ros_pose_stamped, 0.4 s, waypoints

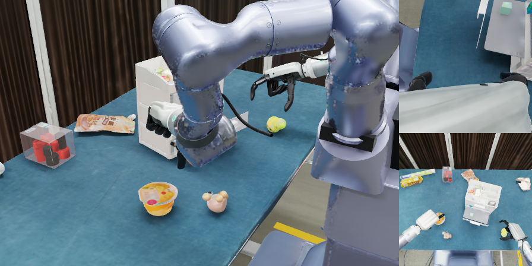R 295 -267 121, 8 72 -69, 100 -6 5, 96, tips -6 72 137, -12 152 139, -22 84 85, -38 77 76, -54 79 68. L 351 153 173, 10 -21 -97, 66 -72 22, 103, tips -5 65 140, 3 154 140, 18 82 84, 32 76 70, 49 80 63. Camera -134 905 700, 43 -76 -48, -87 -49 0
right_pose: {position: {x: 0.2945, y: -0.2674, z: 0.1208}, orientation: {x: -0.660, y: -0.639, z: -0.304, w: 0.254}}
right_gripper: {position: 0.0957}
right_thumb: {thumb_x: -0.0062, thumb_y: 0.0721, thumb_z: 0.1366}
right_index: {index_x: -0.0116, index_y: 0.1521, index_z: 0.1385}
right_middle: {middle_x: -0.0223, middle_y: 0.0844, middle_z: 0.0852}
right_ring: {ring_x: -0.0377, ring_y: 0.0773, ring_z: 0.0763}
right_little: {little_x: -0.0543, little_y: 0.0790, little_z: 0.0680}
left_pose: {position: {x: 0.3514, y: 0.1529, z: 0.1729}, orientation: {x: 0.927, y: 0.357, z: 0.009, w: 0.116}}
left_gripper: {position: 0.1030}
left_thumb: {thumb_x: -0.0051, thumb_y: 0.0650, thumb_z: 0.1396}
left_index: {index_x: 0.0027, index_y: 0.1544, index_z: 0.1405}
left_middle: {middle_x: 0.0185, middle_y: 0.0816, middle_z: 0.0836}
left_ring: {ring_x: 0.0315, ring_y: 0.0761, ring_z: 0.0698}
left_little: {little_x: 0.0489, little_y: 0.0803, little_z: 0.0630}

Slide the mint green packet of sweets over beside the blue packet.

right_pose: {position: {x: 0.2812, y: -0.3394, z: 0.0886}, orientation: {x: -0.758, y: -0.480, z: -0.302, w: 0.322}}
right_gripper: {position: 0.0940}
left_pose: {position: {x: 0.3702, y: 0.0376, z: 0.1628}, orientation: {x: 0.985, y: 0.171, z: 0.004, w: -0.004}}
